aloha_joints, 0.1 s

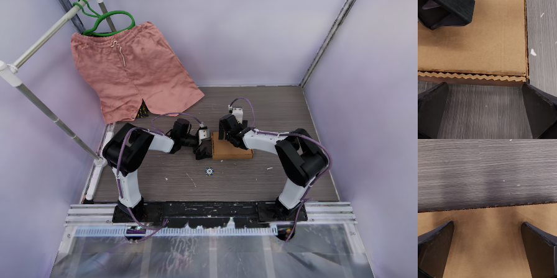R joints 35 103 55 -3 28 28, 374 -115 50, 73 -4 -68, -6 -100 0, 77. L joints -30 113 49 25 49 32, 308 -4 28, 7 -91 -41, -100 -7 -1, 88. Camera -116 -7 855, 49 1 -87, -1 -100 -1
[-0.517, 1.976, 0.854, 0.438, 0.854, 0.561, 0.98, 0.618, 1.790, 0.964, -0.046, 0.484, 0.496, 0.86]

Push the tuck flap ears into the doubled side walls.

[-0.523, 1.995, 0.866, 0.433, 0.849, 0.557, 0.98, 0.619, 1.793, 0.952, -0.128, 0.425, 0.499, 0.86]
